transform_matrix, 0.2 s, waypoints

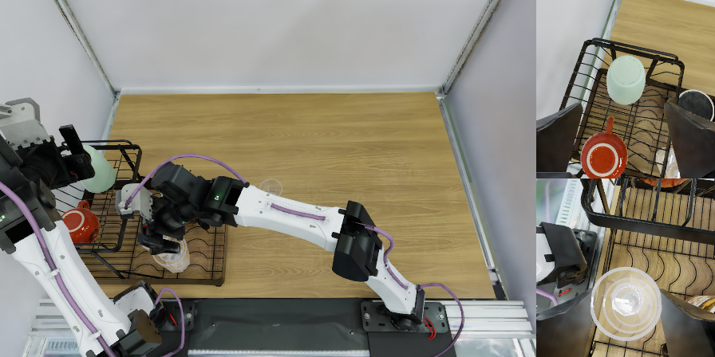R 131 273 210, -16 82 -55, 98 18 -1, 63. L 222 416 378, 85 23 -47, 26 -96 1, 87. Camera -169 1 969, 51 2 -86, 1 -100 -2
right matrix: -0.092 0.983 -0.158 0.131 0.544 0.182 0.819 0.273 0.834 -0.011 -0.552 0.210; gripper: 0.063
left matrix: 0.451 0.263 0.853 0.222 0.133 -0.965 0.227 0.416 0.883 0.011 -0.470 0.378; gripper: 0.087

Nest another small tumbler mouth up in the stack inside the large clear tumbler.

right matrix: -0.099 0.982 -0.163 0.139 0.534 0.190 0.824 0.267 0.840 -0.006 -0.543 0.199; gripper: 0.022
left matrix: 0.451 0.262 0.853 0.222 0.133 -0.965 0.226 0.416 0.883 0.012 -0.470 0.378
